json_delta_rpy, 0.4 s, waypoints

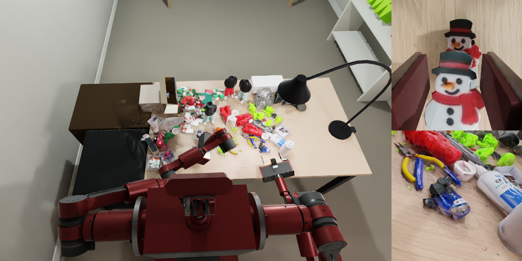R 398 -432 98, 94 -1 -35, 10 -94 32, 92. L 422 -10 82, 0 41 -91, 99 -11 -5, 31. Camera -126 21 1292, 51 -3 -86, -4 -100 1

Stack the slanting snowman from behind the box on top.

{"left": {"position": {"x": 4.0, "y": 26.2, "z": -8.3}, "rotation": {"roll": 4.3, "pitch": -0.6, "yaw": 1.7}, "grip": 0.19}}
